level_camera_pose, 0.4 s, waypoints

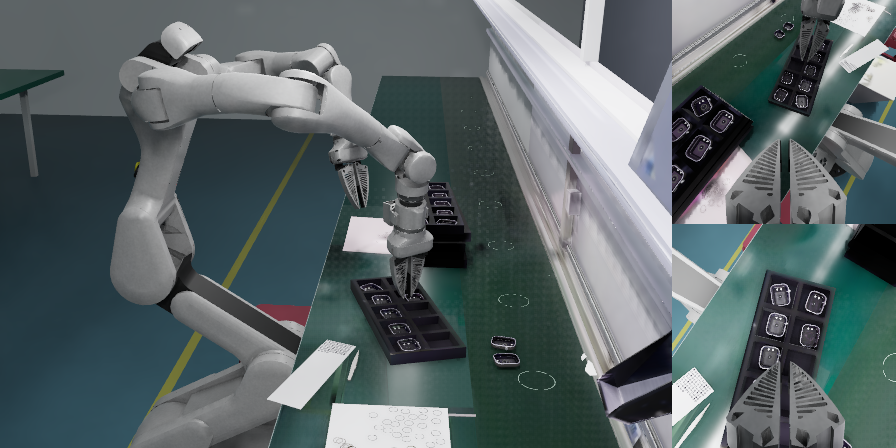R 165 792 1714, 0 99 16, 91 -7 42, 13. L 63 679 2027, 20 93 -32, -84 0 -54, 13. Camera 870, 0 34 94, 100 0 0
R541698678500599516591493542013 L516670757520593468416500446013

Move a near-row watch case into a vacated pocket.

R525698691490594532598504519015 L516670757520593468416500446014
